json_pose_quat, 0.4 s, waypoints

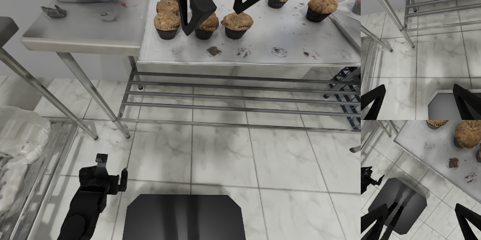R 477 -25 168, 29 20 -94, 57 -82 1, 99. L 350 278 -300, 67 10 -73, -3 -99 -16, 99. Base. Camera 220 24 298, 50 0 -87, 1 -100 0
{"right": {"position": [0.477, -0.025, 0.168], "rotation": [0.051, -0.938, -0.297, -0.172], "gripper": 0.099}, "left": {"position": [0.350, 0.278, -0.300], "rotation": [0.069, -0.930, 0.044, -0.357], "gripper": 0.099}, "base": [0.000, 0.000, 0.000]}

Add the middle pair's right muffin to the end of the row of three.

{"right": {"position": [0.477, -0.026, 0.168]}, "base": [0.020, 0.005, 0.000]}
